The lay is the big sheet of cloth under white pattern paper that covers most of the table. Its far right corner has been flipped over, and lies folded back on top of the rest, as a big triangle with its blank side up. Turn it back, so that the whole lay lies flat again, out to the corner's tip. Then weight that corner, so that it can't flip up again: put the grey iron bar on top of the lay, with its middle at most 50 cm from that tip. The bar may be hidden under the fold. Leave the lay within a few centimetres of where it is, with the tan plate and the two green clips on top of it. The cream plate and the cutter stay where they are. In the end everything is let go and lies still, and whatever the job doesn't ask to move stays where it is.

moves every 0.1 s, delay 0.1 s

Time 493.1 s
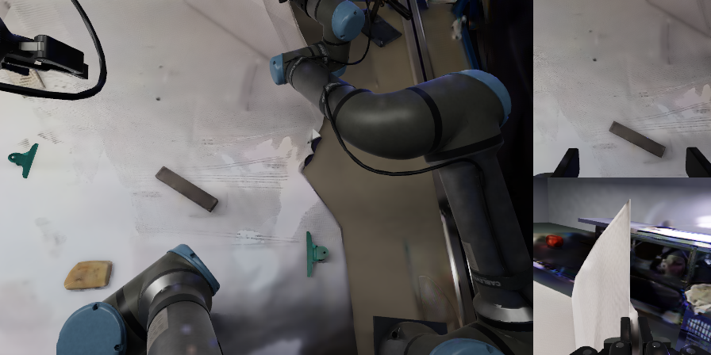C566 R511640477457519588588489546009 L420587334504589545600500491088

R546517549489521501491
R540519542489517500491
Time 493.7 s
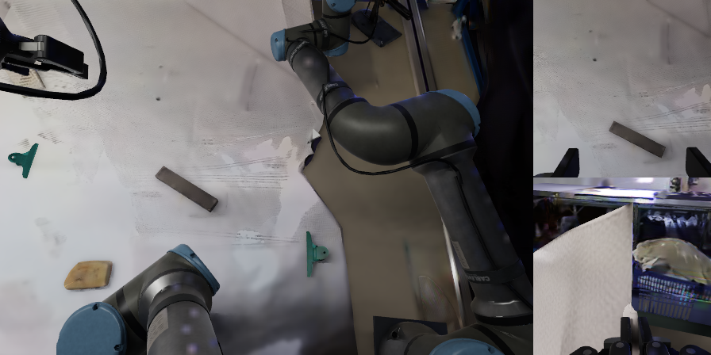C566 R530649498485536592598496518009 L420587334504589545600500491088

R506502504
R503501501
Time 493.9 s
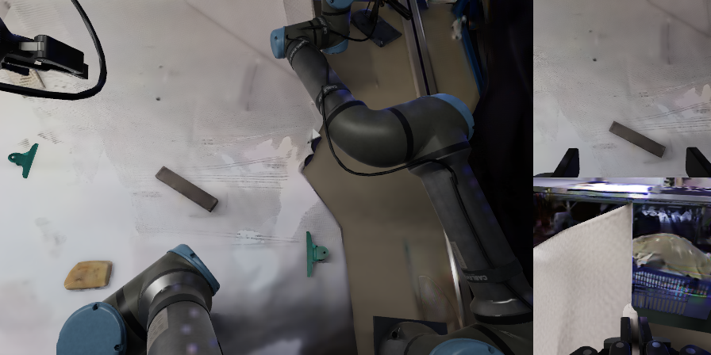C566 R532650500487537592599496516009 L420587334504589545600500491088

R503500501
R504500501
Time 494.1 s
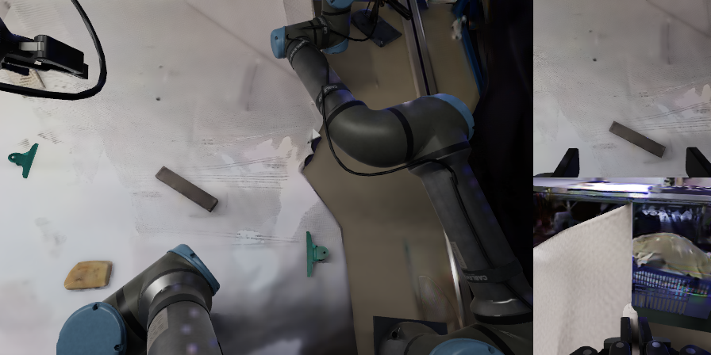C566 R532650500487537592599496516009 L420587334504589545600500491088

R503500500
R503500500
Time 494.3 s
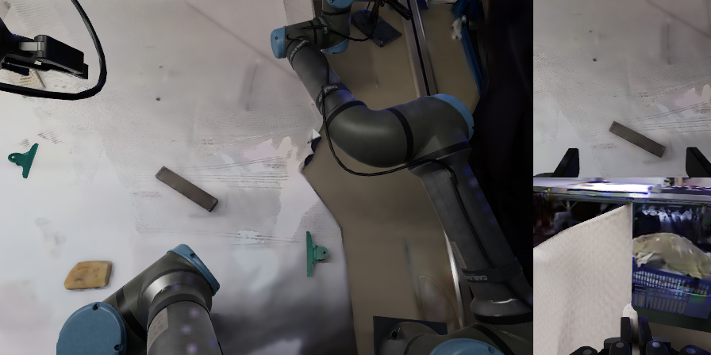C566 R532650500487537592599496516009 L420587334504589545600500491088

R502500500
R502497501
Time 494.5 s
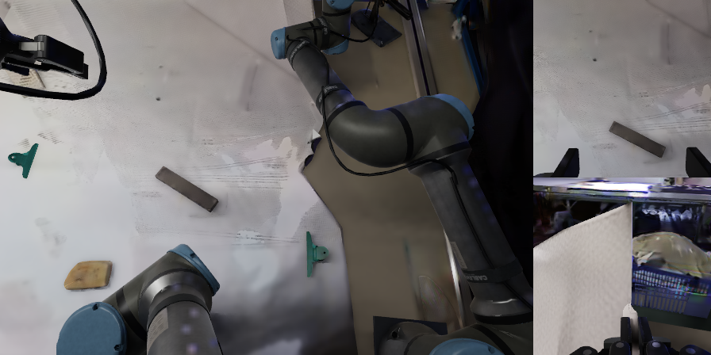C566 R532650500487538592599496516009 L420587334504589545600500491088

R502497501
R502498501
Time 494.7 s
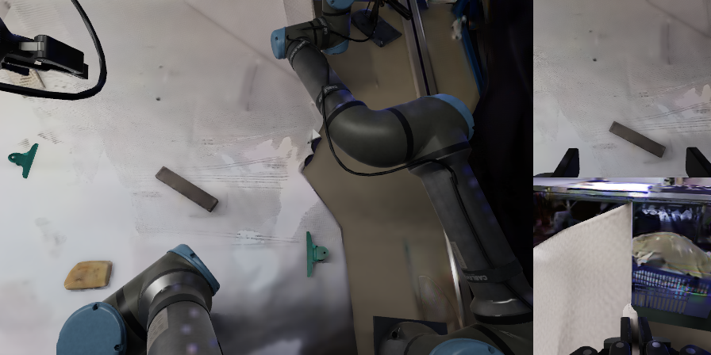C566 R532650500487538592599496516009 L420587334504589545600500491088

hold
hold
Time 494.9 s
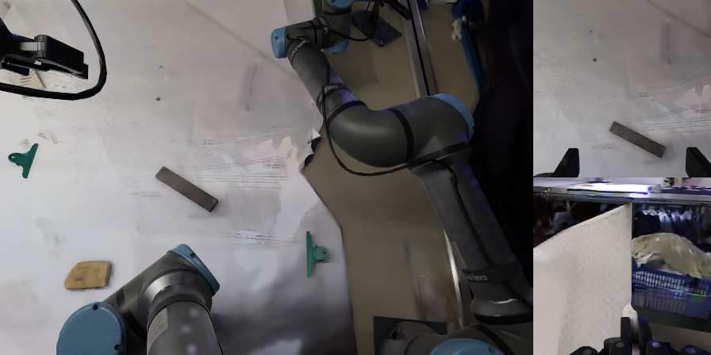C566 R532650500487537592599496516009 L420587334504589545600500491088

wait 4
R502499500500501500531
R501499500500501500531
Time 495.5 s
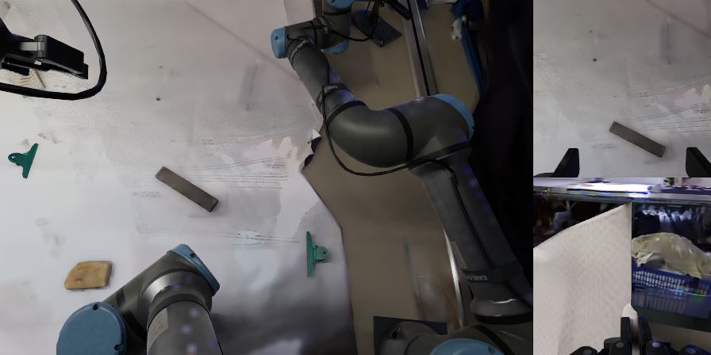C566 R532650500487537592599496516009 L420587334504589545600500491088

R501499500500500500531
R498497500501499500520
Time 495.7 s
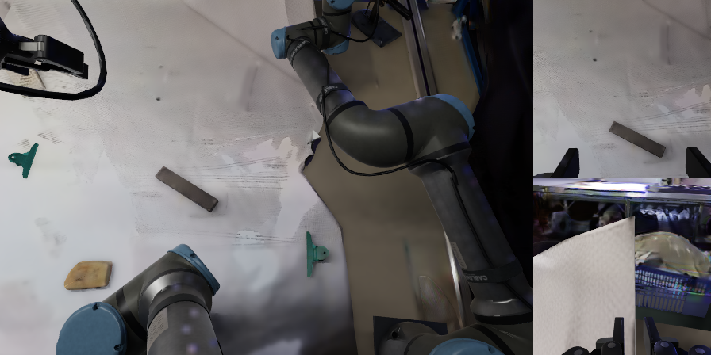C566 R533650500488538592599496515025 L420587334504589545600500491088

R499497500501500500508
R500498500
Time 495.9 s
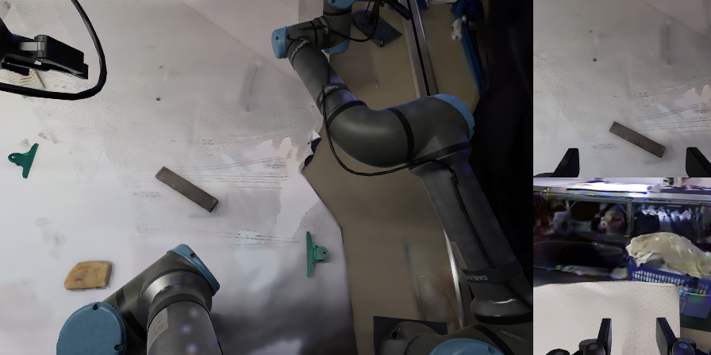C566 R533650500487537592599496515040 L420587334504589545600500491088

hold
R497500499
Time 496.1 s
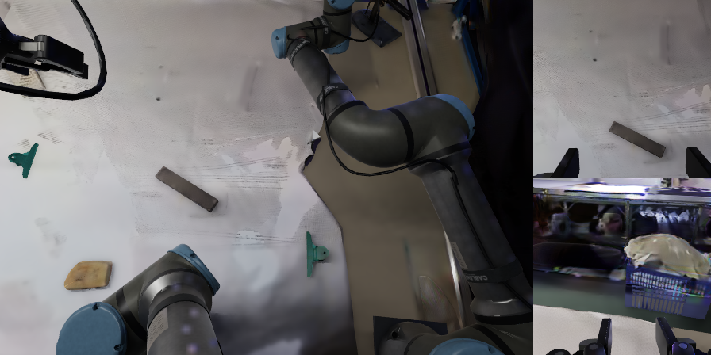C566 R533649500488537592599496514040 L420587334504589545600500491088

R497500500
R498500500
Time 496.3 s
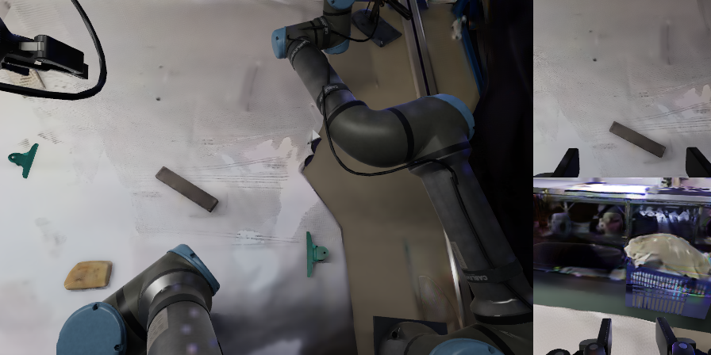C566 R533650500488537592599496515040 L420587334504589545600500491088

R498499500
R498503499
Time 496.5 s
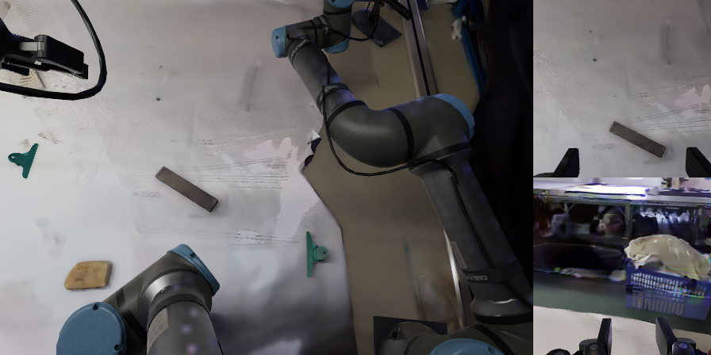C566 R533649500488537592599496515040 L420587334504589545600500491088

R499502500
hold
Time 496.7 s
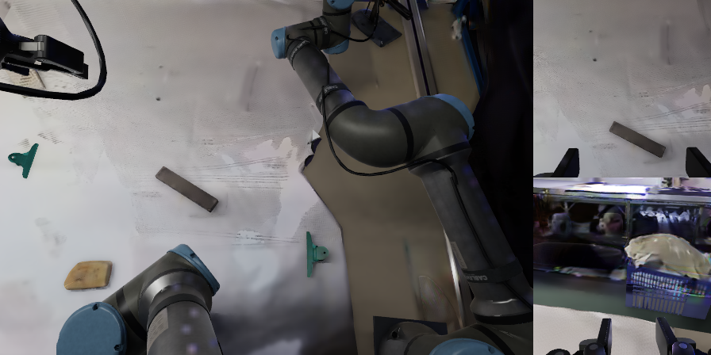C566 R533650500488537592599496515040 L420587334504589545600500491088

hold
hold
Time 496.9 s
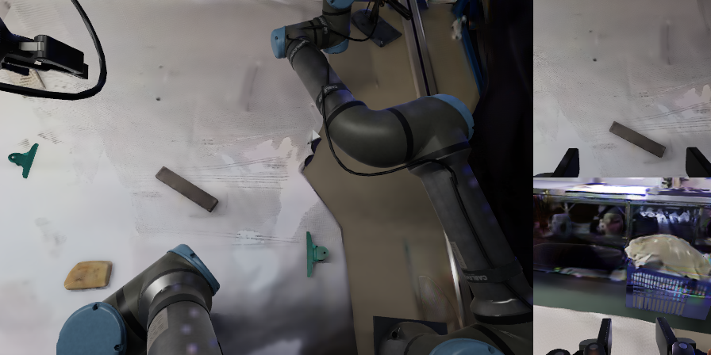C566 R532649500488537592599496515040 L420587334504589545600500491088

hold
R505501491499500500500 L501510500500497500493
R510500483498500500500 L502520501500495500493
